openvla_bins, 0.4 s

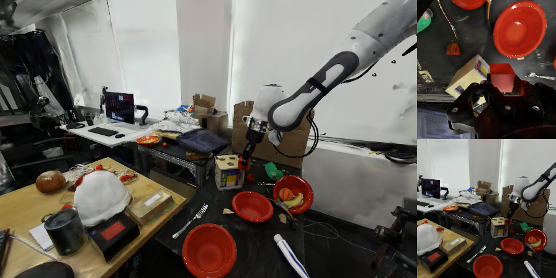R 175 104 718, -17 88 44, -48 31 -82, 48. Camera 565, 1 -93 -36

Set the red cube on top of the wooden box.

115 114 162 127 140 133 24
